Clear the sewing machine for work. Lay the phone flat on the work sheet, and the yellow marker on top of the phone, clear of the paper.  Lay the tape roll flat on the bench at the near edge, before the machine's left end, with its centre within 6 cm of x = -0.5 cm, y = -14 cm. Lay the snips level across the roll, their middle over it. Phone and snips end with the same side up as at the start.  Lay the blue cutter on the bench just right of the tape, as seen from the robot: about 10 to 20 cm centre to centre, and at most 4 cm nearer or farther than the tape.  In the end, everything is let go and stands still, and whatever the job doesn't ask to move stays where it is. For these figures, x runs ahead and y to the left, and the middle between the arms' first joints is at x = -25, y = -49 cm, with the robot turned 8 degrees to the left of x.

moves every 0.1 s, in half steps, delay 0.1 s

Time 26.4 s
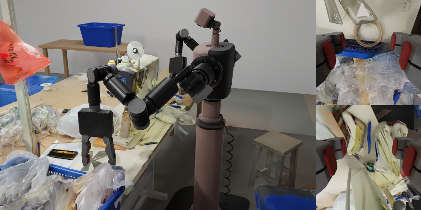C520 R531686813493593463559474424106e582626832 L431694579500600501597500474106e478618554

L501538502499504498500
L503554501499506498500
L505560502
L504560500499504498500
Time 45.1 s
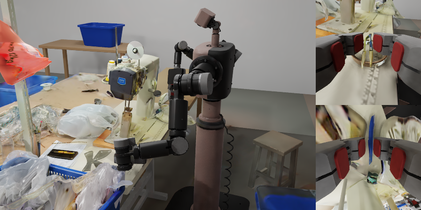C520 R529705806493593464560475424023e586639827 L470705637505530595600503494019e519659556

R500500500500500500508
hold
hold
R500500500500500500507
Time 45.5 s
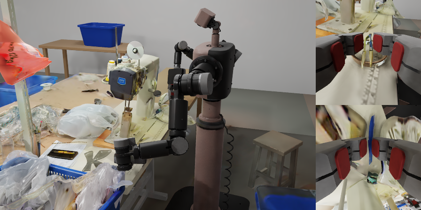C520 R529705806493593464560475424024e586639827 L470705637505530595600503494019e519659556

hold
hold
hold
R500500500500500500509
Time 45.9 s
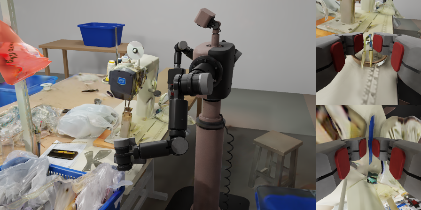C520 R529705806493593464560475424021e586639827 L470705637505530595600503494019e519659556

hold
hold
R500500500500500500507
hold
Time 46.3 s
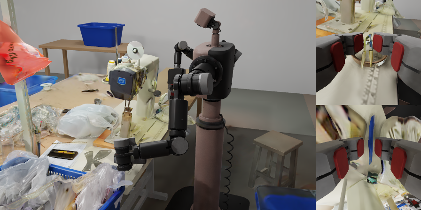C520 R529705806493593464560475424030e586639827 L470705637505530595600503494019e519659556

hold
hold
R500500500500500500509
hold
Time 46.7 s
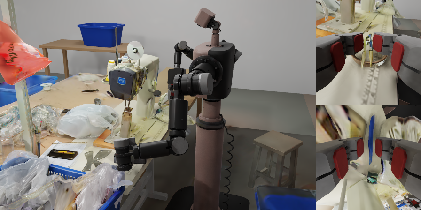C520 R529705806493593464560475424031e586639827 L470705637505530595600503494019e519659556

hold
R500500500500500500507
hold
hold
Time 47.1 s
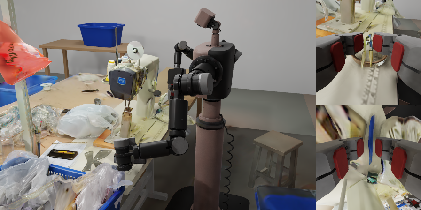C520 R529705806493593464560475424028e586639827 L470705637505530595600503494019e519659556

hold
R500500500500500500508
hold
hold
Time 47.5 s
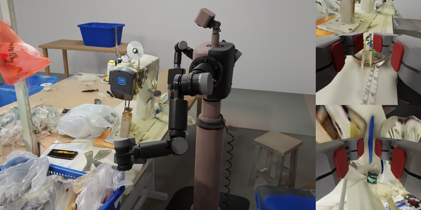C520 R529705806493593464560475424025e586639827 L470705637505530595600503494019e519659556

R500500500500500500507
hold
hold
hold
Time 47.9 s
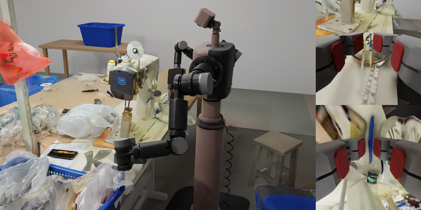C520 R529705806493593464560475424022e586639827 L470705637505530595600503494019e519659556

R500500500500500500509
hold
hold
R500500500500500500507
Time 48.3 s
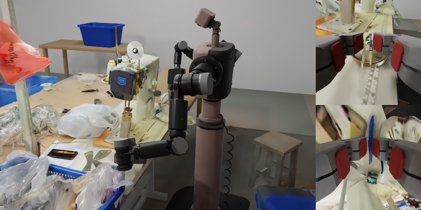C520 R529705806493593464560475424025e586639827 L470705637505530595600503494019e519659556

hold
hold
hold
R500500500500500500509
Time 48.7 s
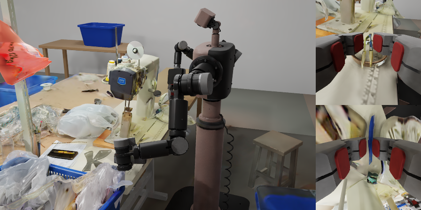C520 R529705806493593464560475424026e586639827 L470705637505530595600503494019e519659556

hold
hold
R500500500500500500507
hold
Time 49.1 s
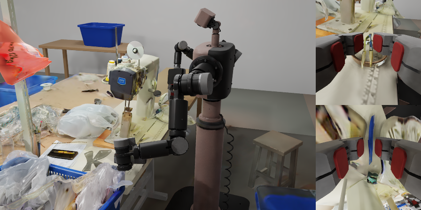C520 R529705806493593464560475424031e586639827 L470705637505530595600503494019e519659556

hold
hold
R500500500500500500509
hold
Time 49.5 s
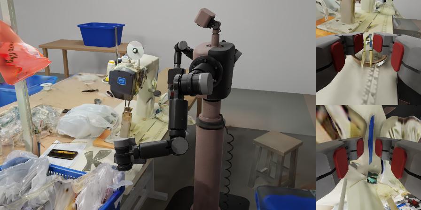C520 R529705806493593464560475424031e586639827 L470705637505530595600503494019e519659556

hold
R500500500500500500507
hold
hold
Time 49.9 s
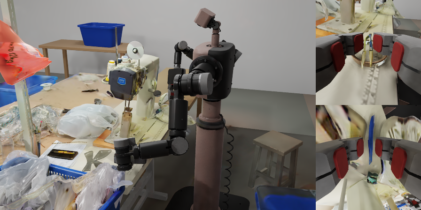C520 R529705806493593464560475424028e586639827 L470705637505530595600503494019e519659556

hold
R500500500500500500508
hold
hold
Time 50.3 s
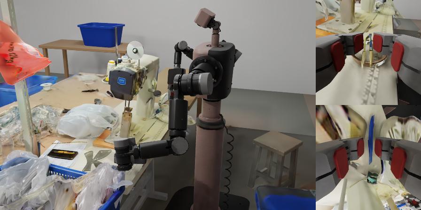C520 R529705806493593464560475424025e586639827 L470705637505530595600503494019e519659556

R500500500500500500507
hold
hold
hold
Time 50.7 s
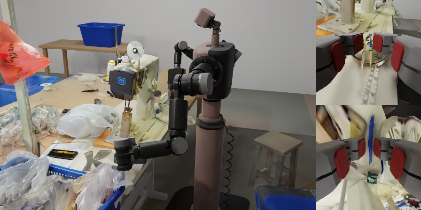C520 R529705806493593464560475424022e586639827 L470705637505530595600503494019e519659556

R500500500500500500509
hold
hold
R500500500500500500507
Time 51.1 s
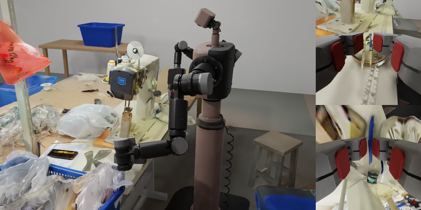C520 R529705806493593464560475424025e586639827 L470705637505530595600503494019e519659556

hold
hold
hold
R500500500500500500509
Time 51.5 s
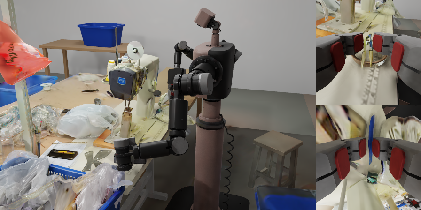C520 R529705806493593464560475424026e586639827 L470705637505530595600503494019e519659556

hold
hold
R498506494498502501500
R495510489
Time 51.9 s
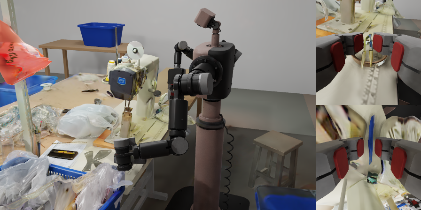C520 R528705806492593464559475424031e586639827 L470705637505530595600503494019e519659556

R498510490500504500500
R500508494
R501504497
hold
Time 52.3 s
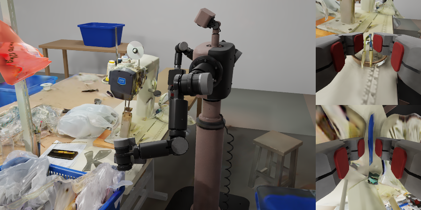C520 R528707805491593464558475422030e587641827 L470705637505530595600503494019e519659556

hold
hold
hold
hold
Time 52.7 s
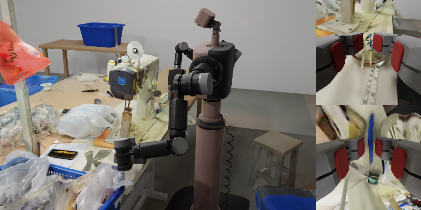C520 R528706805491593464557475422028e587641827 L470705637505530595600503494019e519659556

hold
hold
hold
hold
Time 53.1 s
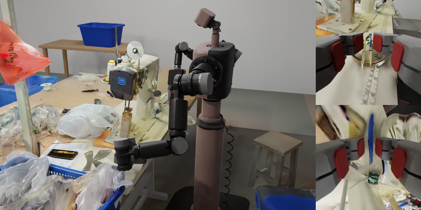C520 R528706805491593464557475422029e587641827 L470705637505530595600503494019e519659556

hold
hold
hold
hold
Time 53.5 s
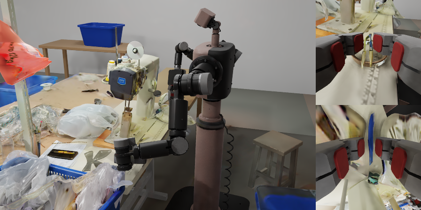C520 R528706805491593464557475422028e587641827 L470705637505530595600503494019e519659556

hold
hold
hold
hold
